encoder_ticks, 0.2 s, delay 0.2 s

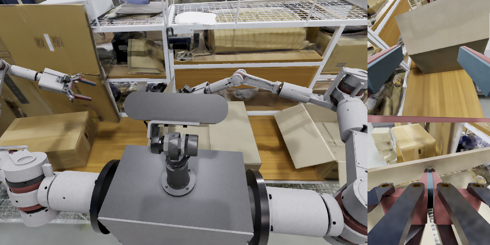R joints -1 71 4 -88 103 36 -16, 562 103 422, 17 84 -52, 98 -20 0, 0. L joints 23 30 -68 -84 -122 95 64, 519 449 500, 23 -85 -48, -94 -7 -33, 73. Torso joints 631. Base. Head 0 47. Camera -130 -41 981, 71 10 -70, 10 -99 -3
2039,2854,2093,1041,3221,2457,1866,0,2315,2390,1273,1094,660,3133,2772,73,631,0,0,2048,2048,2582

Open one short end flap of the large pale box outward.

2051,2888,2094,1060,3216,2458,1886,0,2285,2386,1273,1124,654,3164,2773,72,631,0,0,2048,2048,2580
